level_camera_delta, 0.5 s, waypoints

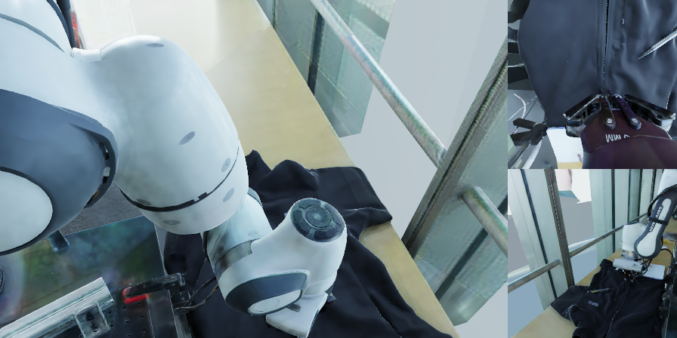R 78 801 310, 0 100 0, 93 1 37, 14. Camera 836, 0 76 65, 100 0 0

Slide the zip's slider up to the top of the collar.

R501500501501499499486
